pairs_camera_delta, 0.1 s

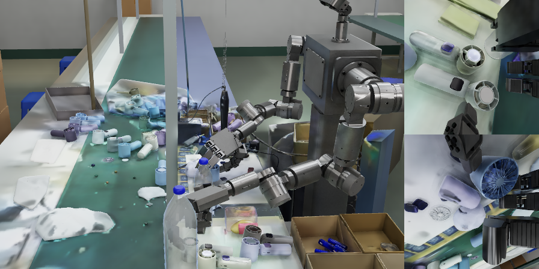R 42 137 1958, -31 81 51, 89 5 46, 43, tips -58 -65 137, -73 -122 139, -43 -129 132, -6 -90 64. L -26 293 1457, 3 95 30, -58 26 -77, 69, tips -59 73 136, -71 149 129, -49 175 130, -11 105 33. Camera 865, 0 -94 -35

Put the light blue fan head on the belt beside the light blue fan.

R: position x=+21 y=-32 z=-13 rotation rx=-2.3 ry=-1.2 rz=+1.7 grip=-43 thumb thumb_x=+0 thumb_y=+0 thumb_z=+0 index index_x=+0 index_y=+1 index_z=+0 middle middle_x=+0 middle_y=+0 middle_z=+0 ring ring_x=+0 ring_y=+0 ring_z=+0 | L: position x=+11 y=-27 z=-8 rotation rx=+0.2 ry=-0.1 rz=+0.0 grip=+3 thumb thumb_x=+0 thumb_y=+0 thumb_z=+0 middle middle_x=+0 middle_y=+0 middle_z=+0 ring ring_x=+0 ring_y=+0 ring_z=+0
